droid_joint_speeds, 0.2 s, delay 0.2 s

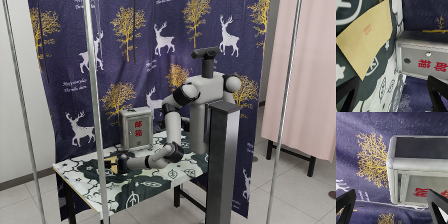R joints 7 38 -58 -123 99 -50 -15, 424 -19 268, 98 17 11, 11 2 -99, 89. L joints 44 40 33 -108 112 46 -8, 321 329 98, 83 -43 -36, 32 -17 93, 86. Camera -1025 1100 959, 72 -60 -34, -64 -77 0

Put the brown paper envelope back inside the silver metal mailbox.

[0.00, 0.00, 0.00, 0.00, 0.00, 0.00, 0.00, 0.01, -0.05, 0.00, -0.09, 0.12, -0.10, -0.03, -0.13, 0.04]
